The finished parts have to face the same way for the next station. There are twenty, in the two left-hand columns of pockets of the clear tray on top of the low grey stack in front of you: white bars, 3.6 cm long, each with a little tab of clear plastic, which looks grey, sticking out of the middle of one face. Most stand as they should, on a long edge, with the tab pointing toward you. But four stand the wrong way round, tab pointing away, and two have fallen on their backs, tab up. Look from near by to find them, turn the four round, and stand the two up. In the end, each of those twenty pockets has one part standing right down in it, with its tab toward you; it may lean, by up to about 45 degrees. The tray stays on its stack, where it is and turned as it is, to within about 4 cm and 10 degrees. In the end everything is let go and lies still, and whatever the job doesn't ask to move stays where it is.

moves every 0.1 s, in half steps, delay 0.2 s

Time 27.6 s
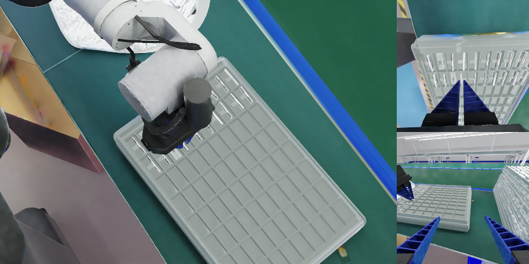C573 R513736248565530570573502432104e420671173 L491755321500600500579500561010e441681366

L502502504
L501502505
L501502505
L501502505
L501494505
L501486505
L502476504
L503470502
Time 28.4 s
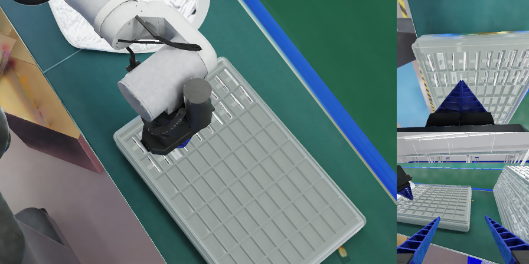C573 R513736248565530570573502432104e420671173 L491755321500600500579501561002e442680367

L502480504500544500499
L502492504500590500499
L504498505502600501499
L504498505501600498499
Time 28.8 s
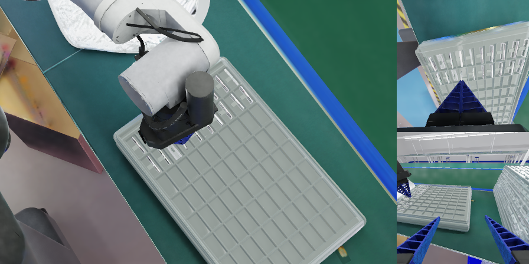C573 R513736248565530570573502432104e420671173 L491751321499600499595501530002e442678367

L502498504501602498499
L502500504500600500499
L504498505500600500499
L503498502500600500499
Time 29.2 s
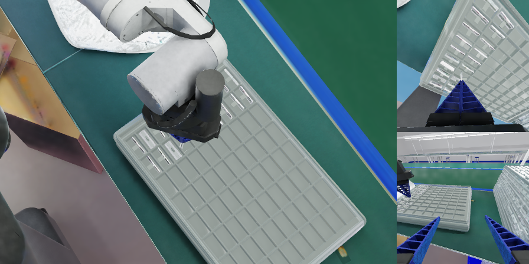C573 R513736248565530570573502432104e420671173 L492751322500600500589500454002e444675365

L503498502502600501499
L502498501500602500499
L502498504501602498499e504504493
L502498504501600498499e504504493
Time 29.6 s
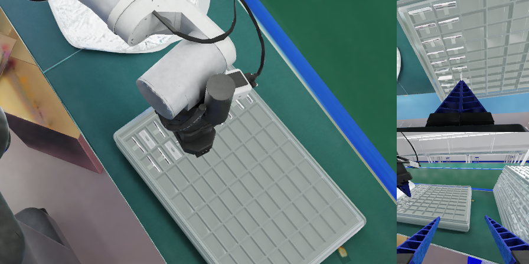C573 R513736248565530570573502432104e420671173 L493751322500600500531500405002e446674363

L498500499499600502499
L500500500500602500499
L502498501501602498499
L502498501500602500499
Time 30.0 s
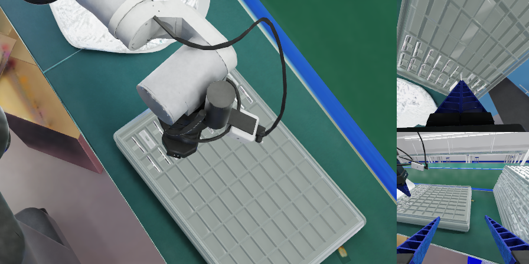C573 R513736248565530570573502432104e420671173 L493751322500600500455500411002e446674362

L502502504500558500499
L501508503501512498499
L501506503
hold
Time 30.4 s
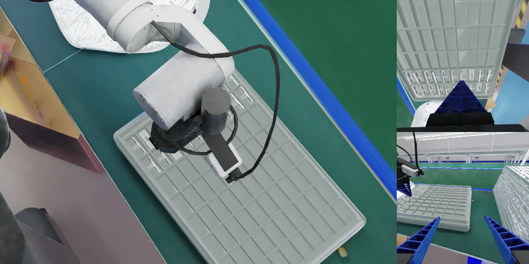C573 R513736248565530570573502432104e420671173 L493752322501600500421501439002e446673362

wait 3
L499500502
L498502503
L498506503
L499508502
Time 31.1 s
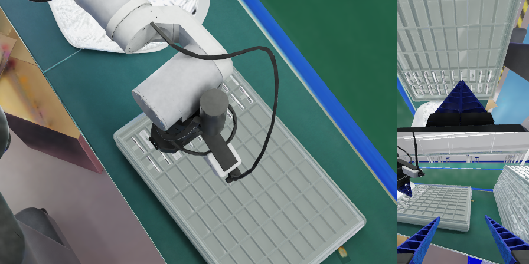C573 R513736248565530570573502432104e420671173 L493752322501600500421501439002e446673362

L498510499
L500512500
L498512499
L500506500
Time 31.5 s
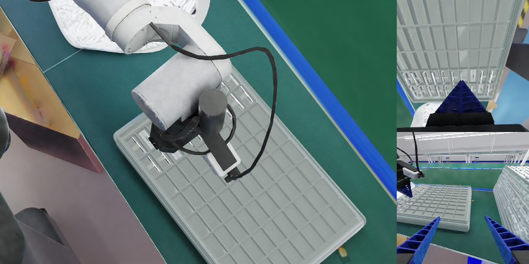C573 R513736248565530570573502432104e420671173 L493754322501600500421501439002e446674362

hold
hold
hold
L501500498500500500514
L501500498500498500509
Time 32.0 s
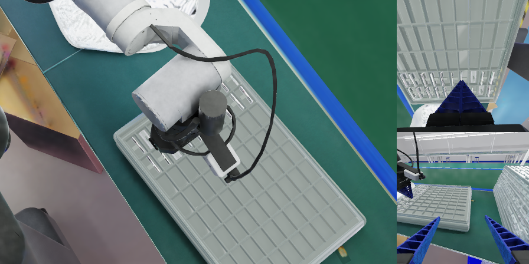C573 R513736248565530570573502432104e420671173 L493755322501600500421501439002e446674362

L500500500500500500505
hold
hold
hold
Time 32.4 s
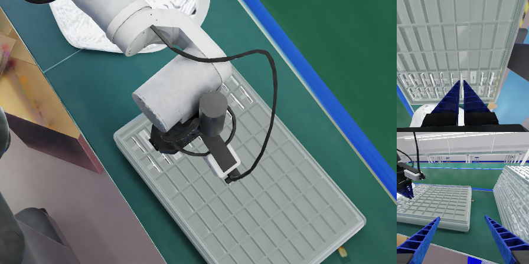C573 R513736248565530570573502432104e420671173 L493755322501600500421501439010e446674362

L498486499496500507500
L498472499490500513500
L504478500495452509507
L503492499503408507507
L497498498506398506505
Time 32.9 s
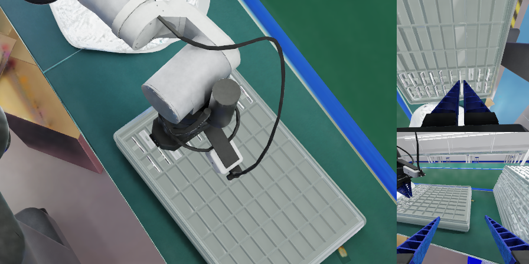C573 R513736248565530570573502432104e420671173 L493752322496600496431494428013e447674362

L498500499506398506500
L498502499504400505500
L498500499504398505500
L496500500506398506500
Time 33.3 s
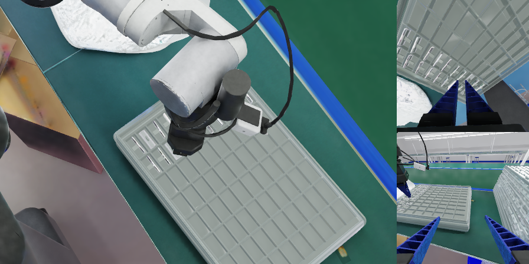C573 R513736248565530570573502432104e420671173 L493752322495600496502496400017e446674361

L496500500506400506500
L491498495496444514500
L490496494486488520500
L491498492482498522500
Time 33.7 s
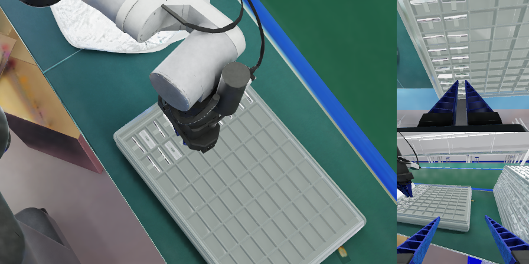C573 R513736248565530570573502432104e420671173 L492751322491599494561501420017e446676361

L487502490483498525500
L494502494489498514500
L498504496490498513500
L494504494488500516500
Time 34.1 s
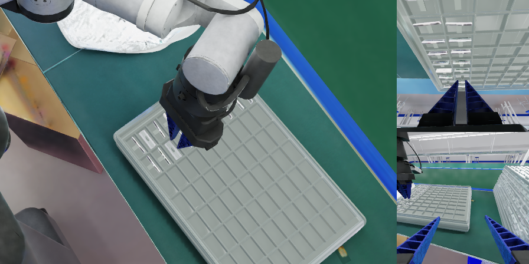C573 R513736248565530570573502432104e420671173 L489752320477596483561500421017e449677356

L494506494491498515500e515492463
L495506497496498507500e508488486
L496508502
L494506499
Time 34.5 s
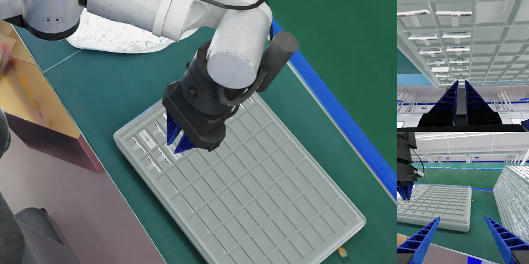C573 R513736248565530570573502432104e420671173 L488753318469592476561500421017e451677351

L497504498
hold
hold
hold
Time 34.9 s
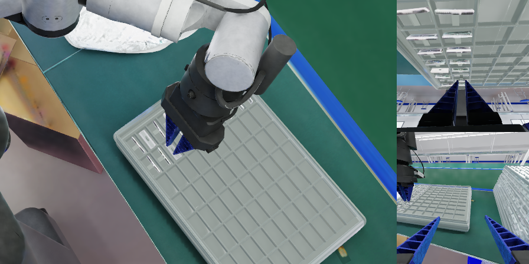C573 R513736248565530570573502432104e420671173 L488753318469592477561500420017e451677351

L499506502
L499512502
L500508500
L501506498
L500504500
L500504500
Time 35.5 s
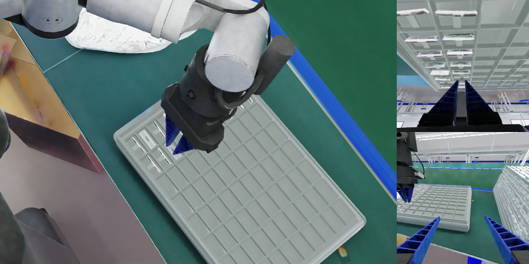C573 R513736248565530570573502432104e420671173 L488755318469592477561500421017e450678351

hold
L500502500500500500483e503488499
L500502500500500500483e503488499
L502500508503500499494
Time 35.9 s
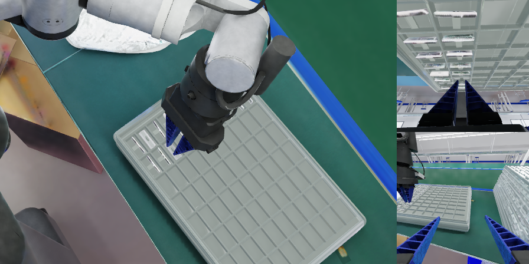C573 R513736248565530570573502432104e420671173 L487756317468592475561500421007e451677351

hold
hold
hold
hold
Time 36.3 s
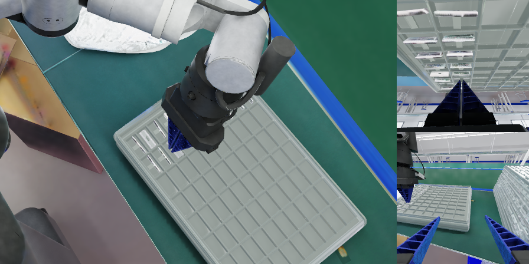C573 R513736248565530570573502432104e420671173 L487756318468592477561501421006e451677350

hold
hold
hold
hold
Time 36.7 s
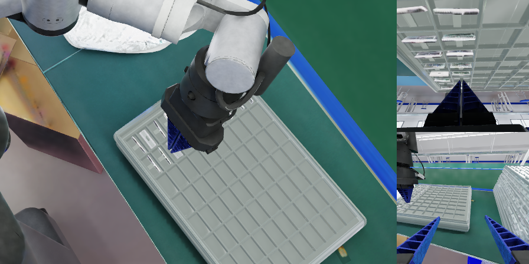C573 R513736248565530570573502432104e420671173 L487756318469592477561501421006e451676351

L500490500
L500484500
L499478497502500497496
L499478497504500493496
L499484497513502482496
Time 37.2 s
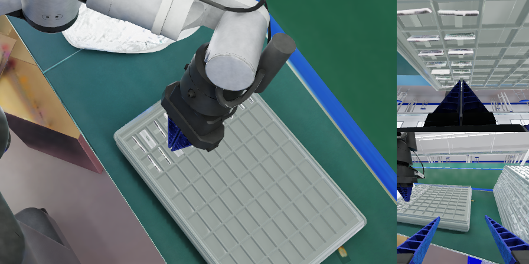C573 R513736248565530570573502432104e420671173 L488753318470592477562501421006e450674353

L498492496520502475496
L492492493521506473496
L492494493522506471496
L494496494522504471496
